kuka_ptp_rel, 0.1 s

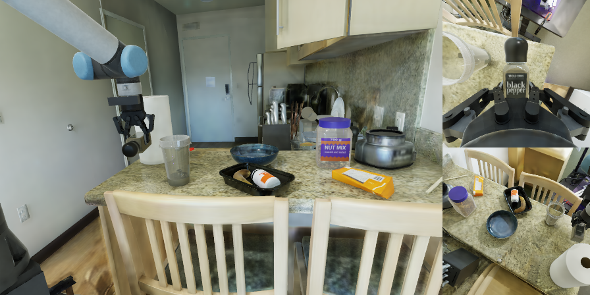R joints -184 -83 115 -122 -90 146, 493 103 143, 1 0 -100, -50 87 0, 49. Camera -104 -578 331, 84 48 -26, 49 -87 -6

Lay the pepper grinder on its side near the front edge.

PTP_REL {A1 0.00, A2 0.45, A3 0.50, A4 -0.94, A5 0.00, A6 0.00}
GRIP(8.7)
